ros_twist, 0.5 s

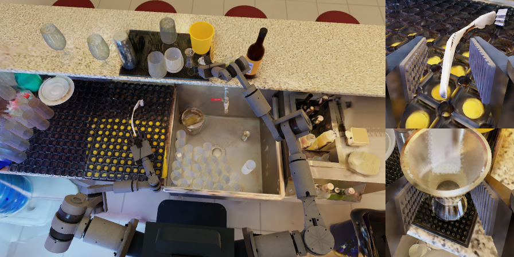R 733 -7 690, 66 25 -71, 36 -93 0, 40. L 482 338 422, 83 48 -29, 50 -87 1, 35. Camera 20 -3 1602, 39 2 -92, 7 -100 1

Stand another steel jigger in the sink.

right_twist: {linear: {x: -0.001, y: 0.002, z: 0.000}, angular: {x: 0.00, y: 0.00, z: 0.01}}
right_gripper: {position: 0.030}
left_twist: {linear: {x: 0.000, y: 0.000, z: 0.000}, angular: {x: 0.00, y: 0.00, z: 0.00}}
left_gripper: {position: 0.036}
